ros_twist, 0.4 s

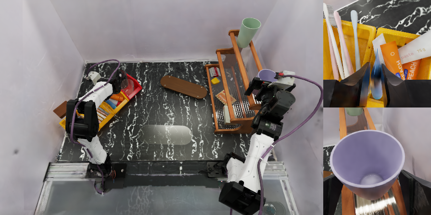R 287 -416 332, 96 -25 -7, -26 -97 -1, 90. L 394 366 112, 32 76 -56, 91 -42 -4, 14. Camera -176 2 947, 50 2 -86, 0 -100 -2

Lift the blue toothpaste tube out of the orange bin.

right_twist: {linear: {x: -0.138, y: 0.074, z: 0.044}, angular: {x: 0.15, y: 0.21, z: 0.09}}
right_gripper: {position: 0.089}
left_twist: {linear: {x: -0.003, y: -0.022, z: 0.160}, angular: {x: -0.15, y: -0.39, z: -0.06}}
left_gripper: {position: 0.000}
